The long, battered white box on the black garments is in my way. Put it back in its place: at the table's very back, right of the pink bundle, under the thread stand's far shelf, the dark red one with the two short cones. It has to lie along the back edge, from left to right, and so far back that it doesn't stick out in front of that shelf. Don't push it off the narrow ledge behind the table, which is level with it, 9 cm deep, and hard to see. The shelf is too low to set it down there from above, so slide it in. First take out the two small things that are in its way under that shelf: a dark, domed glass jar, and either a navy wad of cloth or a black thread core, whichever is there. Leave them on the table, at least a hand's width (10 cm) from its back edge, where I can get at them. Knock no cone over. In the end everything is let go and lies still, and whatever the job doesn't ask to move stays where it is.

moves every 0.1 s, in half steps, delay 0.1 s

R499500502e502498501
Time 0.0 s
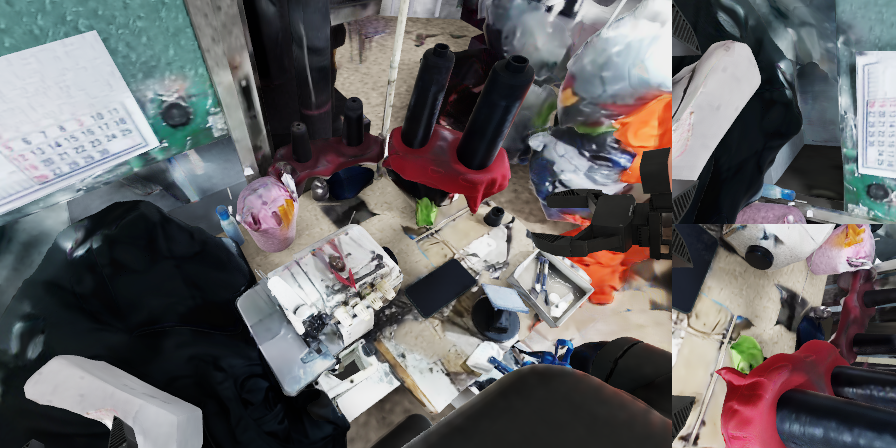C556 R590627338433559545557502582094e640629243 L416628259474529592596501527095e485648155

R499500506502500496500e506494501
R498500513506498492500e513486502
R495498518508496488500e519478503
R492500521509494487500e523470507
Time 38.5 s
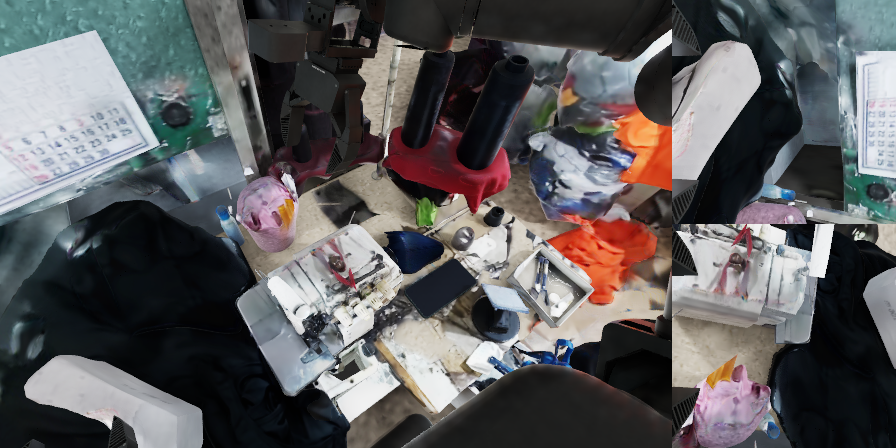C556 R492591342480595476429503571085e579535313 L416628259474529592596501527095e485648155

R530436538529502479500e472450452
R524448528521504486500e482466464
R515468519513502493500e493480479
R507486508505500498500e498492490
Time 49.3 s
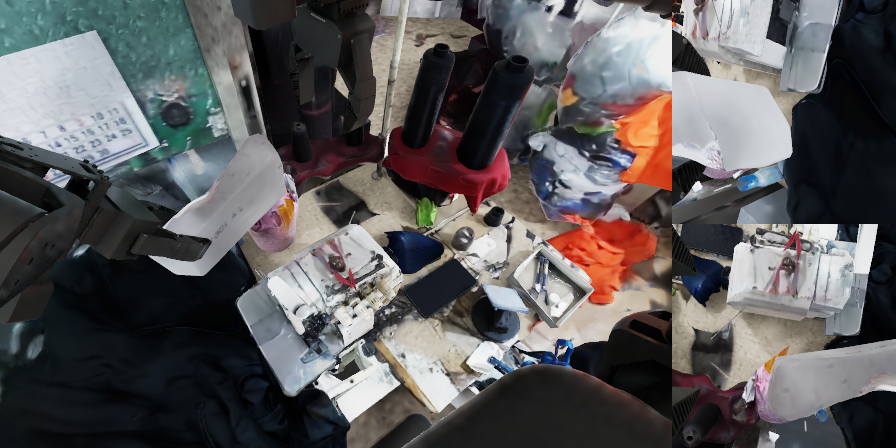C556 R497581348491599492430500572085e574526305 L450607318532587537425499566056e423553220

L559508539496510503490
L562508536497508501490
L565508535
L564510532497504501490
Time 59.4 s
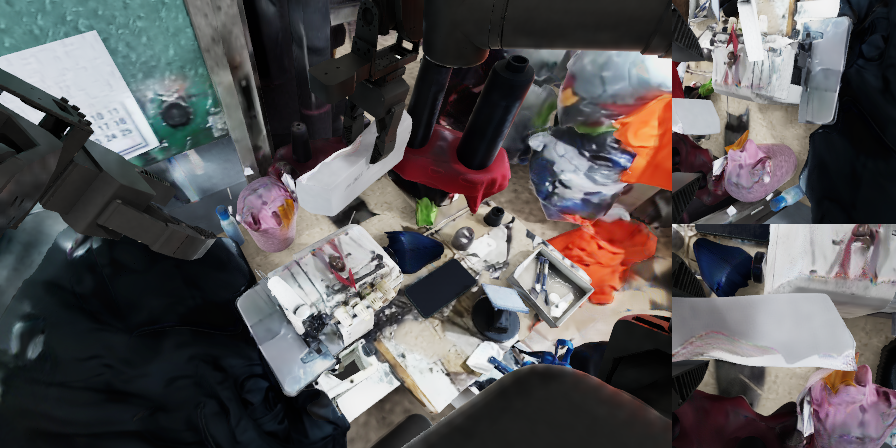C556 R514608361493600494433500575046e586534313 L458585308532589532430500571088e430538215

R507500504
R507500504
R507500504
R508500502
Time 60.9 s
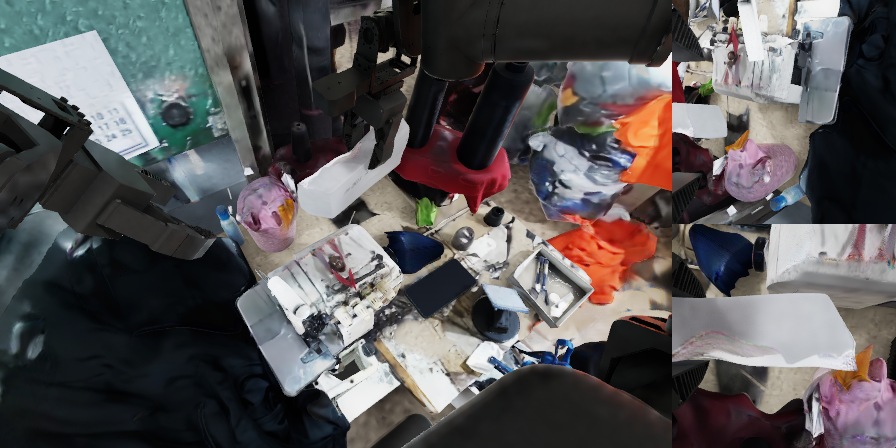C556 R513624365491600496434497575046e585539316 L458585308532589532430500571088e430538215

R491684482494500504490e475570541
R499626479e485550526
R500556487e495524511
R496510498
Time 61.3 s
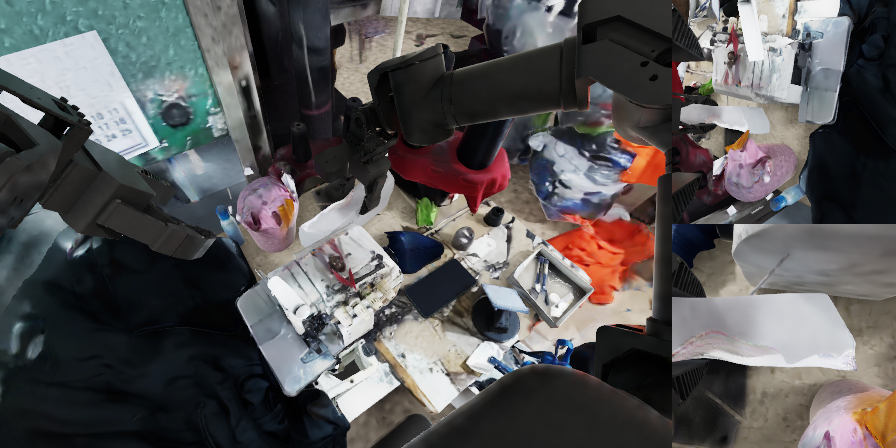C556 R512650362490599493434499575046e582549322 L458585308532589532430500571088e430538215

R496498500
hold
hold
R500508504499502502490
R501518507497506501490
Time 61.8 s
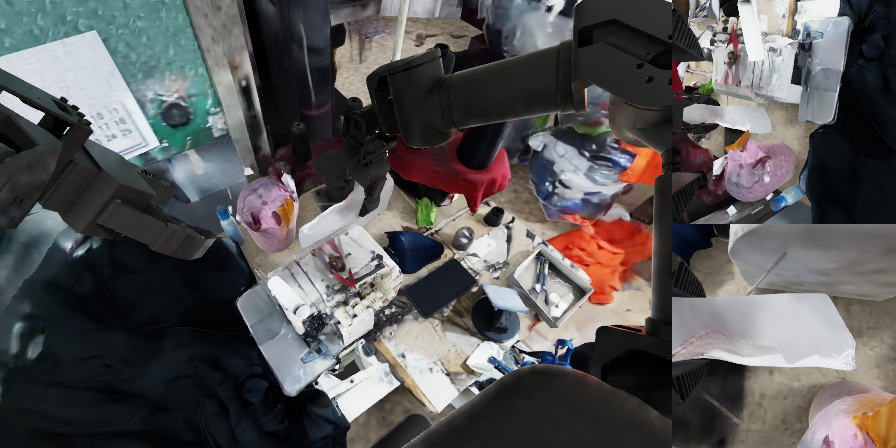C556 R512650362489599493434498575046e581550323 L458585308532589532430500571088e430538215

R504524509496508500490
R502522510495506502490
R502520510496506503490
R504520509496508500490
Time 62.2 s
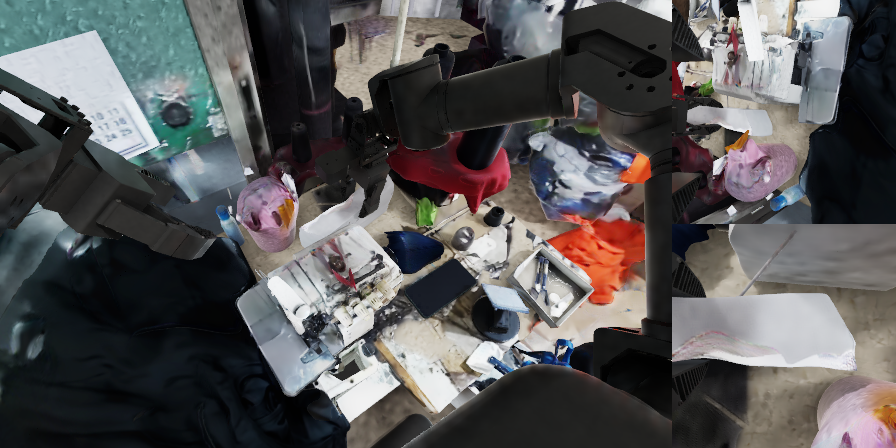C556 R512655364488599491438500578046e581553324 L458585308532589532430500571088e430538215

R507516513497508501490
R508514515497508501490
R512510517497508501490
R512506515498506499490
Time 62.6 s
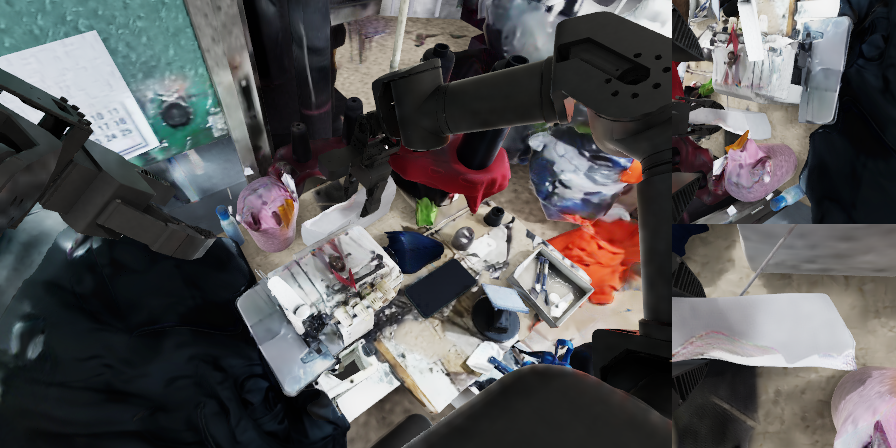C556 R514657367488599490442501582046e581556325 L458585308532589532430500571088e430538215

R512504515500506500490
R514504516500508500490
R513508513500506500490
R509508509
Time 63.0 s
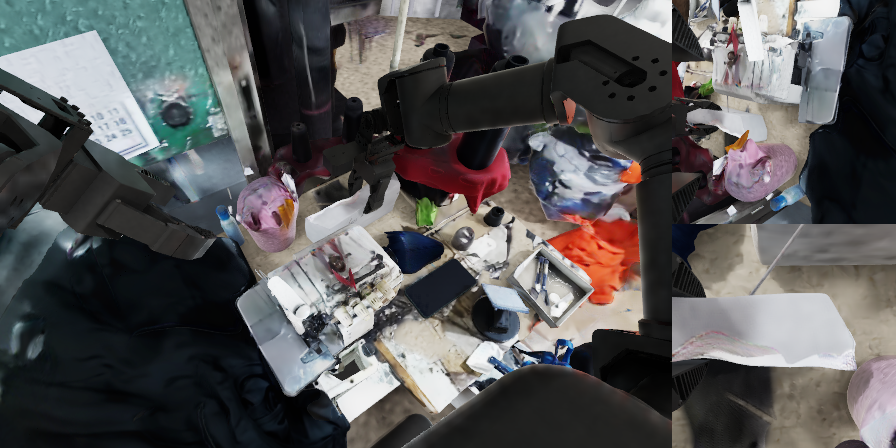C556 R517658370487599491446501584046e582557325 L458585308532589532430500571088e430538215

R505506503500500500524
R504504502500500500524
R502504501500500500522
R503504499500502500510
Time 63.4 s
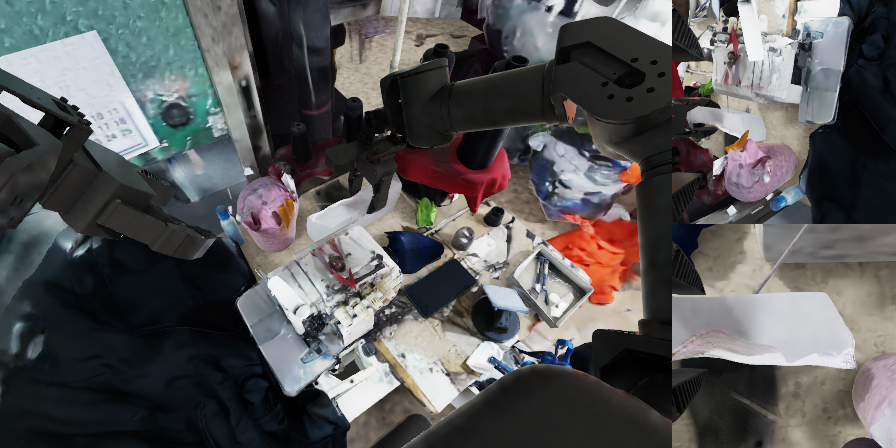C556 R517658370487599491446501584067e582557325 L458585308532589532430500571088e430538215

R503504499
R502504496
R502504496
R502504496
R504492497
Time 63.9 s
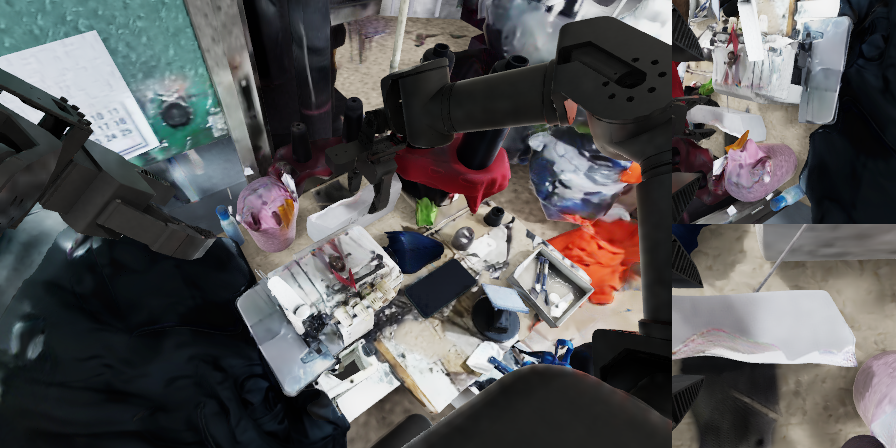C556 R517658370487599491446501584069e582557325 L458585308532589532430500571088e430538215

R504480497
R501470498
R501470498
R503472499
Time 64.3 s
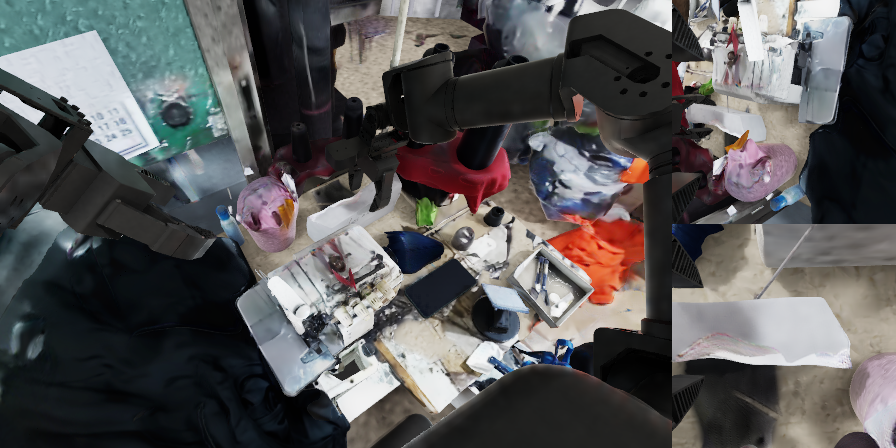C556 R517654370487599491446501584069e584555325 L458585308532589532430500571088e430538215

R503472499
R504474497500502500500
R504476497500506500500
R504484496500516500500
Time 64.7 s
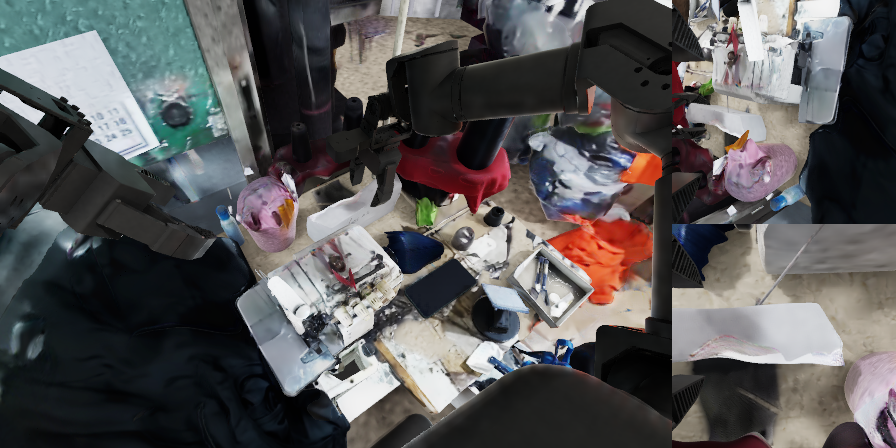C556 R518649369487599491448501585069e585552323 L458585308532589532430500571088e430538215

R504490496499524502500
R505494494499530502500
R505496494499534502500
R506498492499536502505
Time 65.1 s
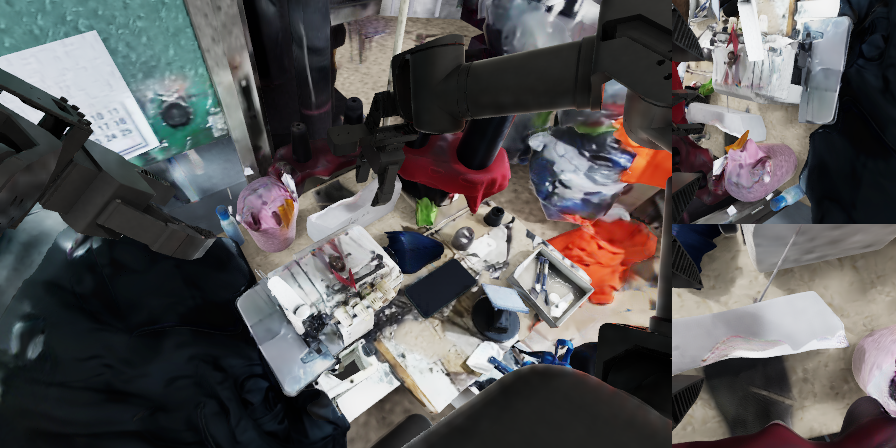C556 R519648368484599493468501595069e587550323 L458585308532589532430500571088e430538215

R505498494499536502505
R505498494499534502506
R505500494501536503500
R507500495499536502500
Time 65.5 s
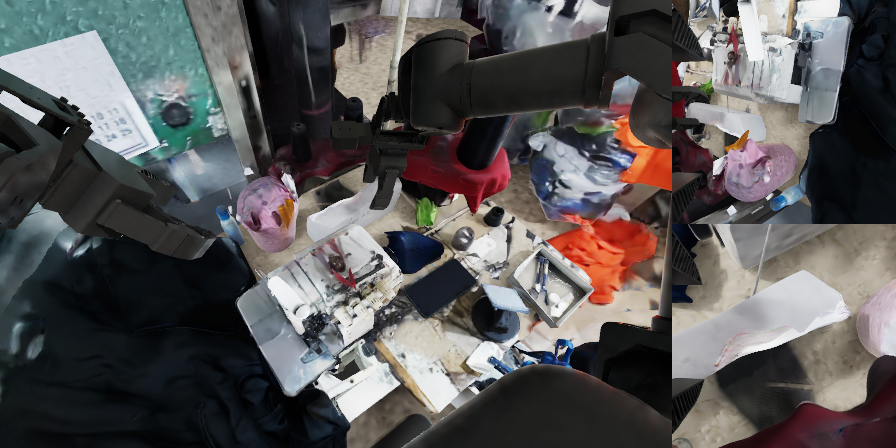C556 R521649367482598498495501600075e588549322 L458585308532589532430500571088e430538215

R505500494499536502500
R504500496501536503500
R506500496499536502500
R506500496499536502505
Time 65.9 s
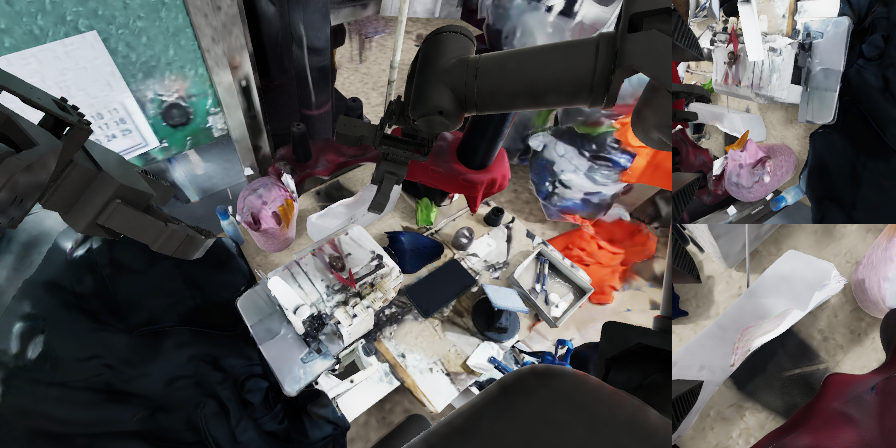C556 R522649365481598502522502598076e590550322 L458585308532589532430500571088e430538215

R507500499499536502505
R504500500499520502500
R504500500500520500500
R505502498500528500500
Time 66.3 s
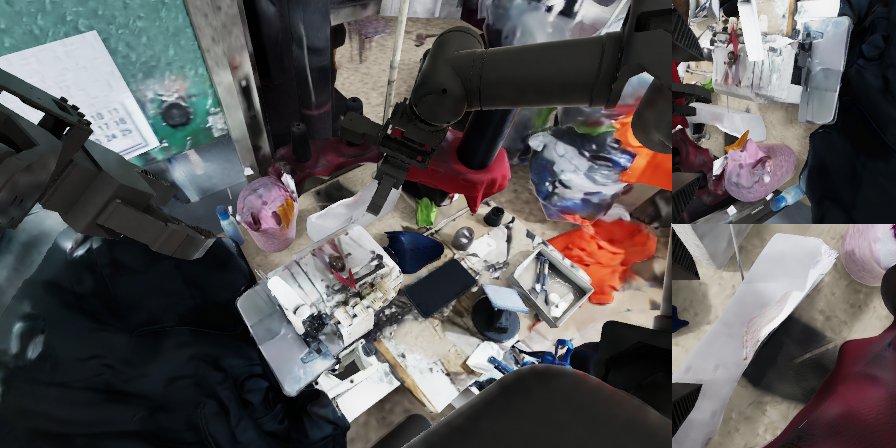C556 R523649365481598505541503591080e591551323 L458585308532589532430500571088e430538215

R506502501500522500500
R508502502499520502500
R507500499501522503500
R507500499502522501500
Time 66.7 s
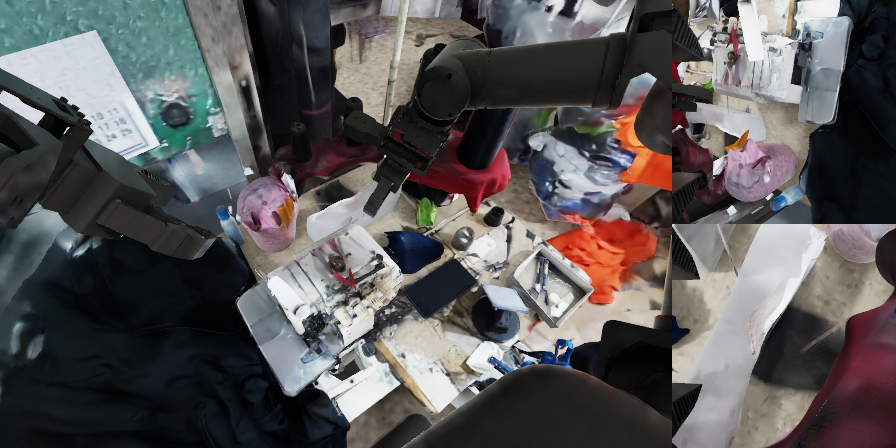C556 R525650364481598509556504583080e593551323 L458585308532589532430500571088e430538215

R504500497500514500500
R504500500500512500505
R504500500499516502505
R505500498499518502505
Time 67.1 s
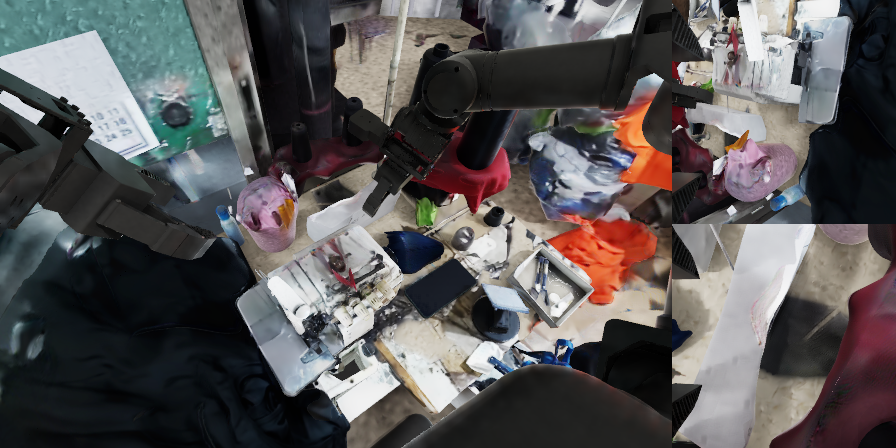C556 R525650364482598510565504576083e594551322 L458585308532589532430500571088e430538215

R505502498500518500500
R503500499500512500500
R504500497500512500500
R505500498500516500500
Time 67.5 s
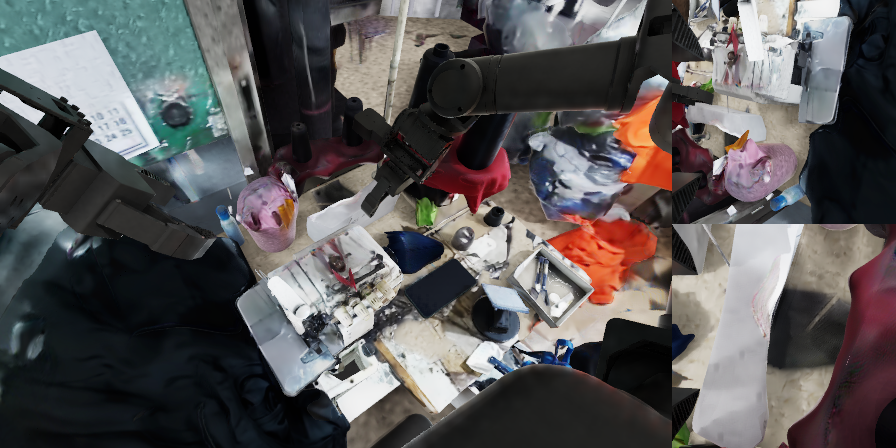C556 R526650363483598512573505568086e596551322 L458585308532589532430500571088e430538215

R505502498500516500500
R505500498499514502500
R504500497499514502500
R505500498500516500500
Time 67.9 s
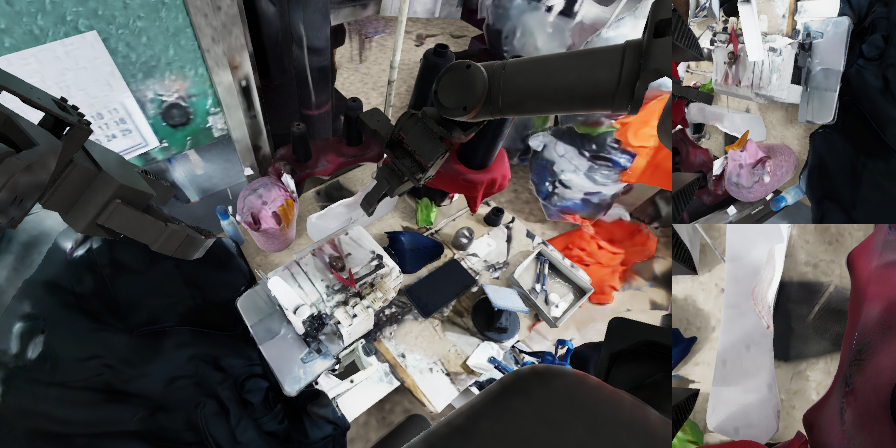C556 R527650363483598514580506559086e598551322 L458585308532589532430500571088e430538215

R504500497500510500500
hold
hold
hold
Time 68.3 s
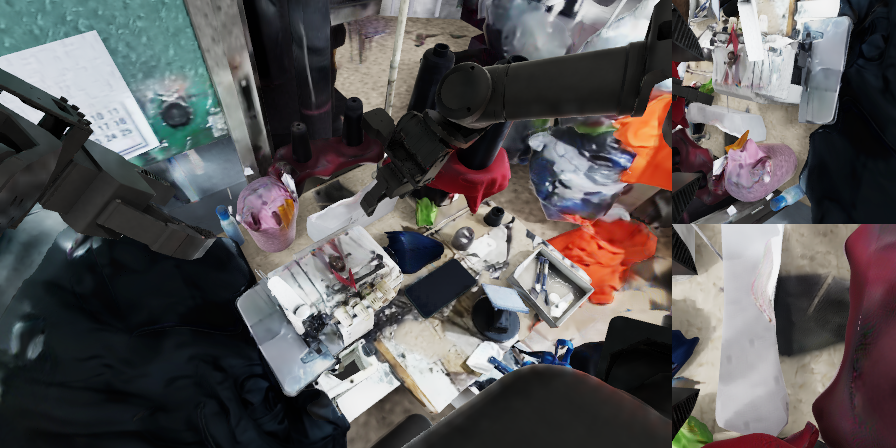C556 R527650363484598514583506556086e599552321 L458585308532589532430500571088e430538215

hold
R497512501501500503500
R497524501500500504500
R499530497497500505505
R499530497497500505505
R498530499497500505505
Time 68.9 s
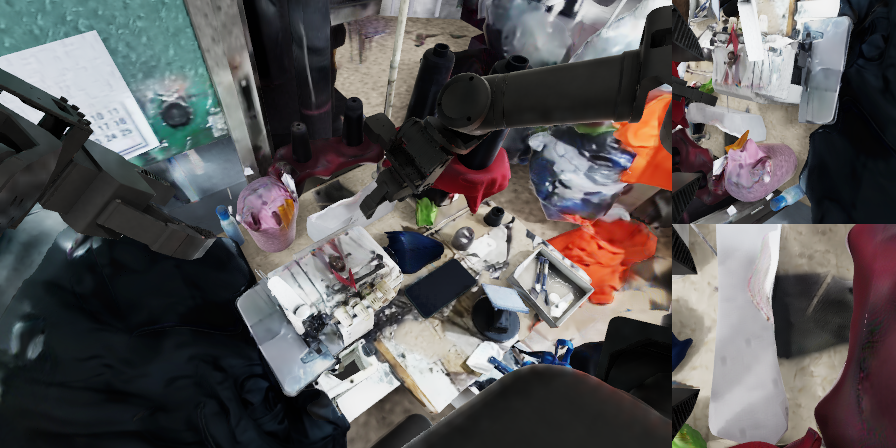C556 R527655363480597514583509555088e600554322 L458585308532589532430500571088e430538215

R497530496497500505500
R496530498497500505500
R496530498497498505500
R496528498
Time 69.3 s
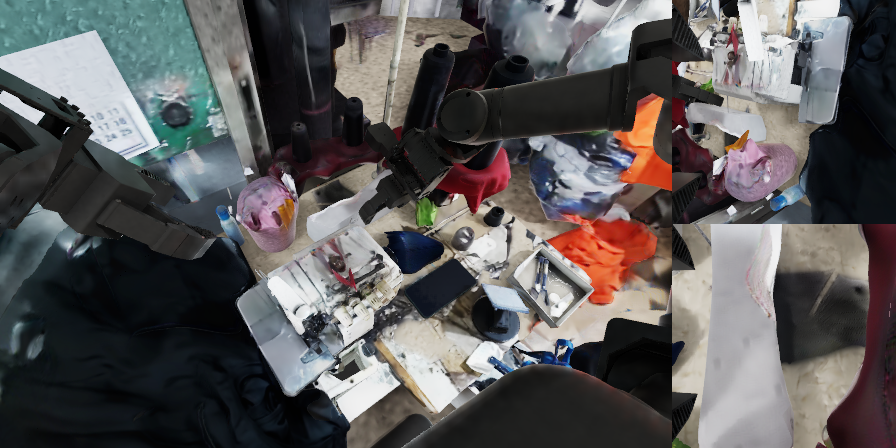C556 R526661362476596512582513556091e600557323 L458585308532589532430500571088e430538215

R497528501498500504500
R496528500497500505500
R497528501
R496528500498502504500
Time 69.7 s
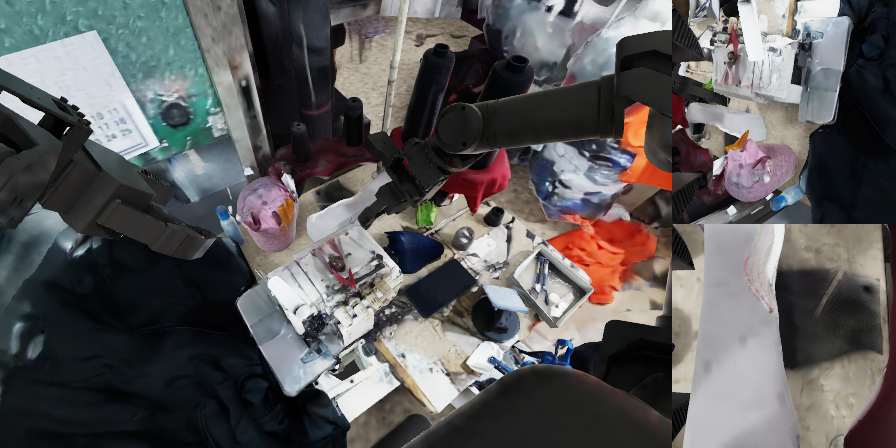C556 R525667362474596511582516555091e600560324 L458585308532589532430500571088e430538215

R494528499
R494528499498500504500
R492528498
R493526505
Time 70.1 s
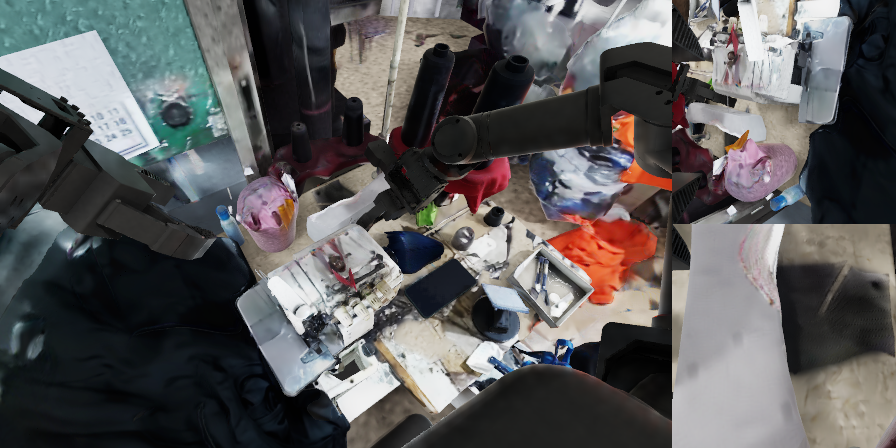C556 R524673362472595510582519555091e599563325 L458585308532589532430500571088e430538215

R489524508501500503500
R487516516506500505500
R487510521509500505500
R484502519512502506500
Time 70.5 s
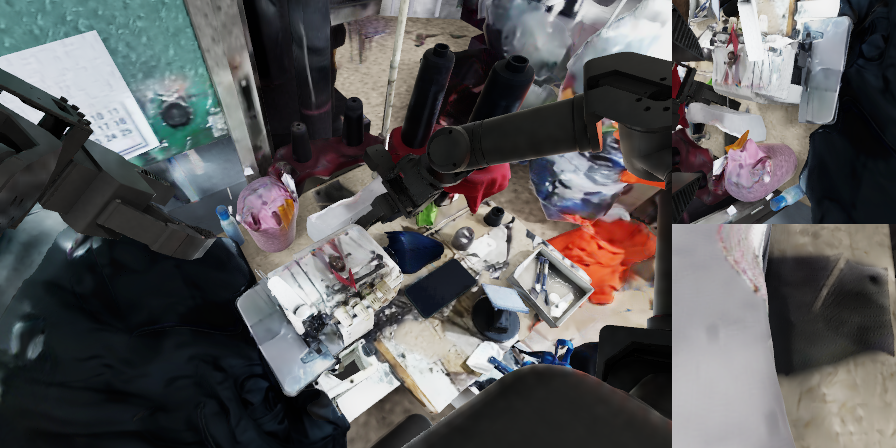C556 R522676365470594513581519555091e598565326 L458585308532589532430500571088e430538215

R481498524518504509500
R485498521518504509500
R486498520518502509500
R483498520520502510500
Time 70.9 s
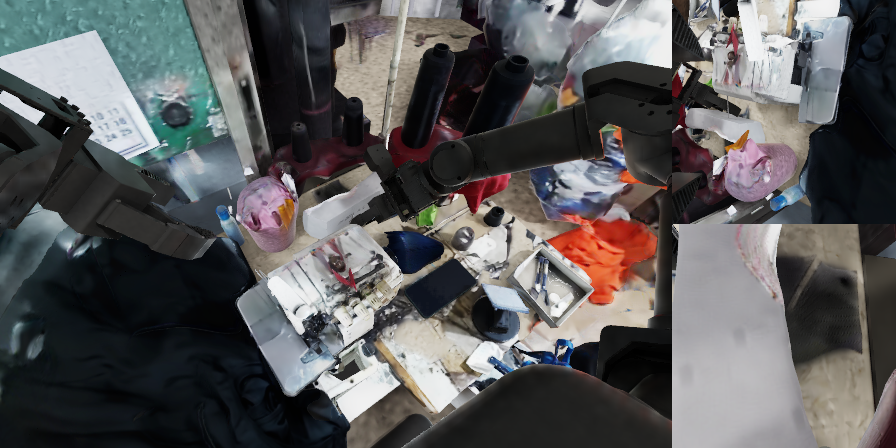C556 R519676370464590526582516555091e600567326 L458585308532589532430500571088e430538215

R483498520520504510500
R484498519518504509500
R486498520518502509500
R485498521518502509500
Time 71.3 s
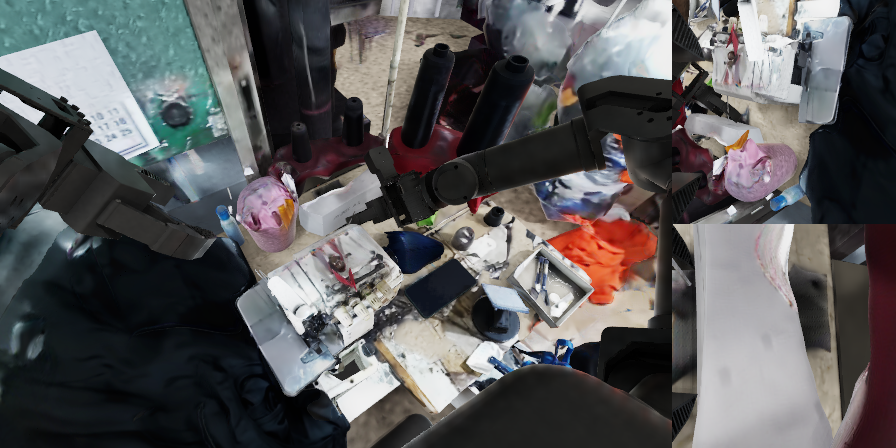C556 R516675375459582539582514556091e602570326 L458585308532589532430500571088e430538215

R485498521518502509500
R485498521516502508500
R486500520517502506500
R485498521517502506500
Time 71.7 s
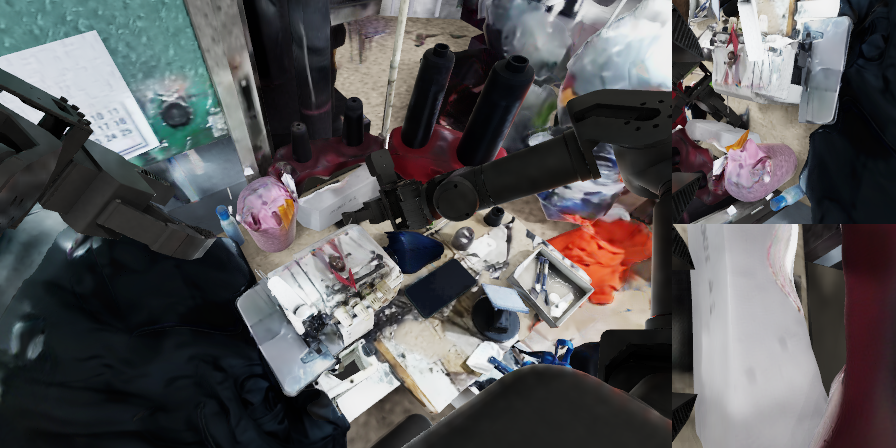C556 R513675380456574551582511556091e602574327 L458585308532589532430500571088e430538215

R484500519514502507500
R483500520513502505500
R484498523513500505500
R483498525513500505500
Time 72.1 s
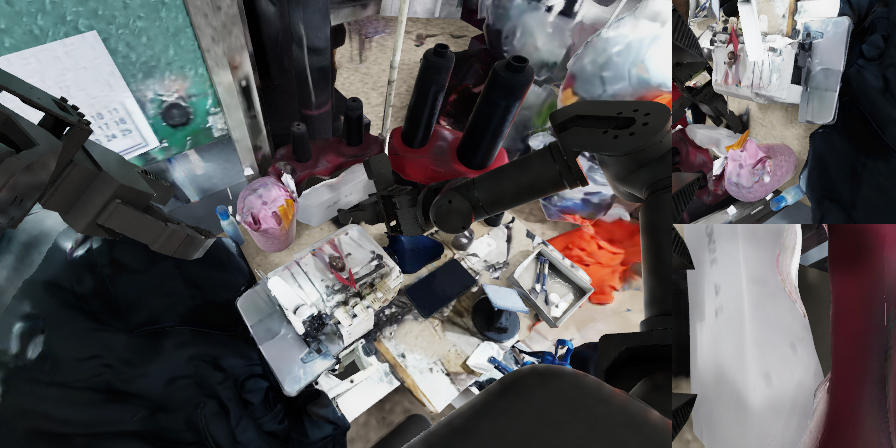C556 R510675383453567558582509556092e599577327 L458585308532589532430500571088e430538215

R485498526513502505500
R486498524512502504500
R486498524510500503500
R485498526508500502500
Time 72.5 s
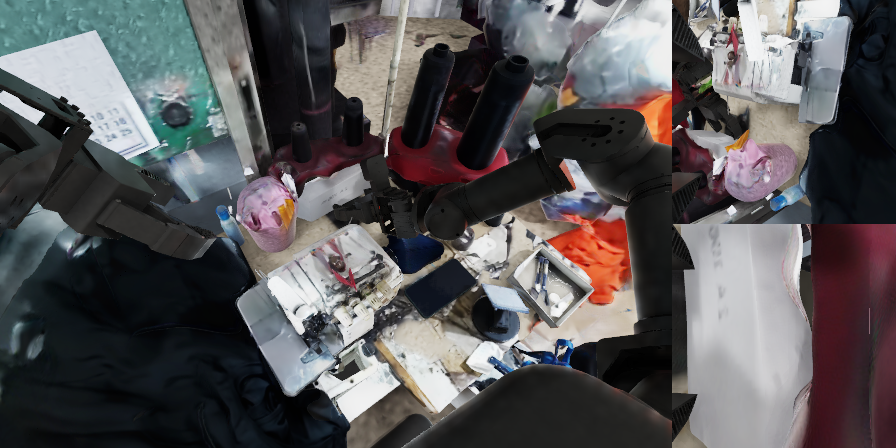C556 R507674388452561563583507556092e596580328 L458585308532589532430500571088e430538215

R483498525507500504500
R483496525507500504500
R484498523507500504500
R483496525507500504500
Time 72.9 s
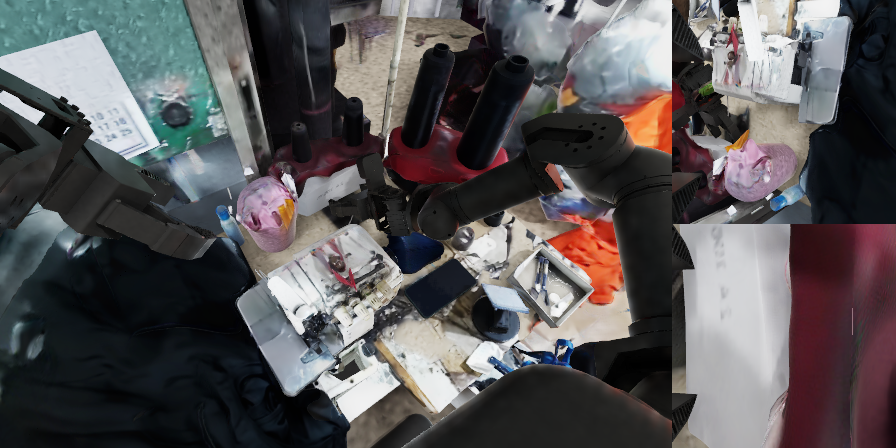C556 R504674392451557566583506556092e592582329 L458585308532589532430500571088e430538215

R483496525505500503500
R483496525505500503500
R483496525507500504500
R495490509
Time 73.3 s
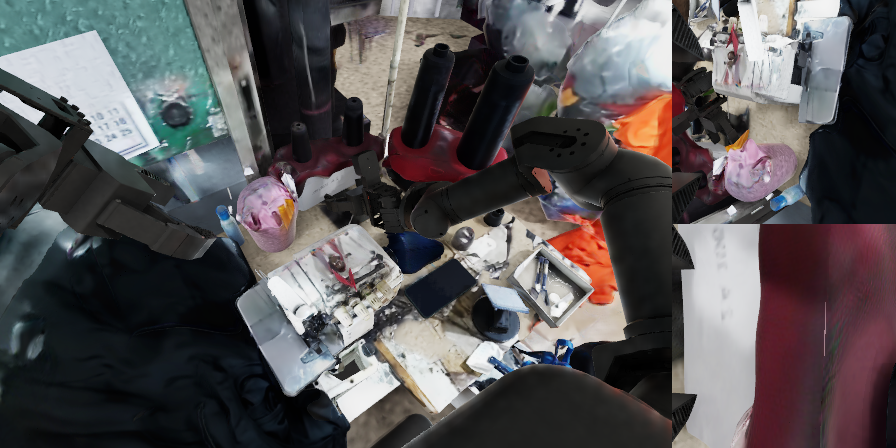C556 R501674397450553568583505556092e590584329 L458585308532589532430500571088e430538215

R508484493
R513482484
R513482482
R513482484
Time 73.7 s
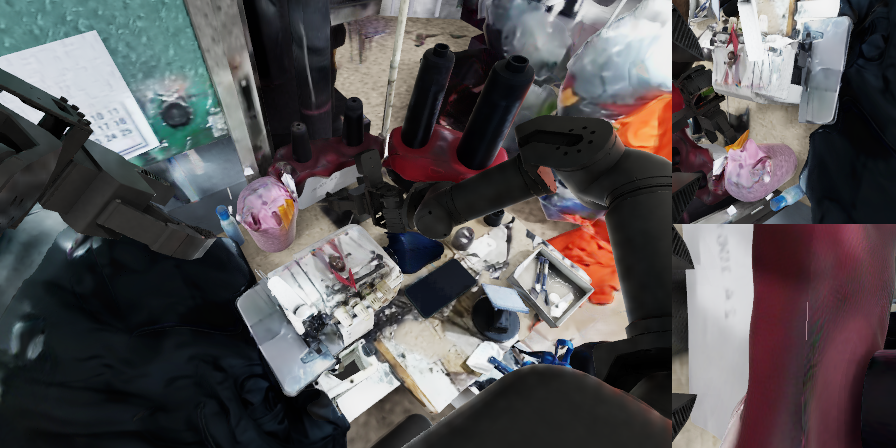C556 R503671395450553569583505556092e592583329 L458585308532589532430500571088e430538215

R513482484
R512484481
R512484481
R513482484
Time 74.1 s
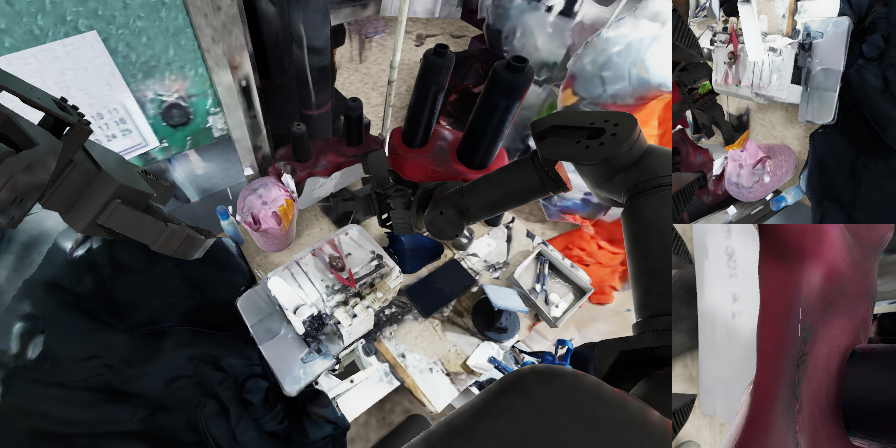C556 R506667392450552569583505556092e597580328 L458585308532589532430500571088e430538215

R513482484
R513482482
R512484481
R505490489
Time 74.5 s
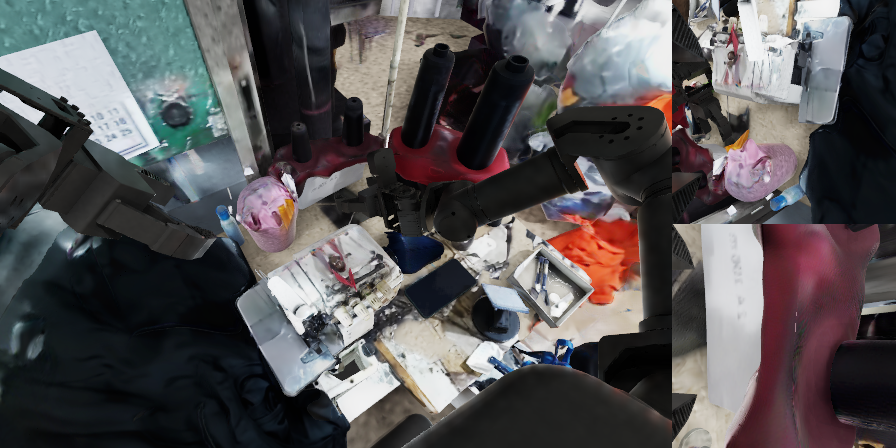C556 R509664388450552569583505556092e601578327 L458585308532589532430500571088e430538215

R502496496
hold
hold
hold
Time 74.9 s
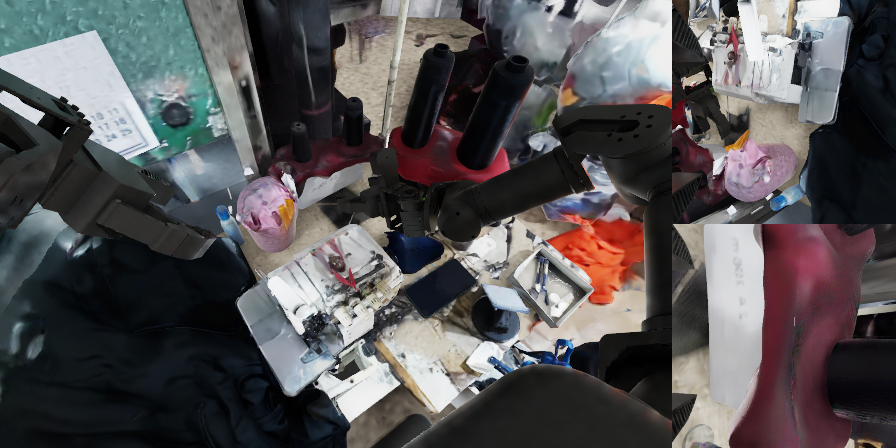C556 R509663388450552569583505556092e602577327 L458585308532589532430500571088e430538215

hold
hold
hold
hold
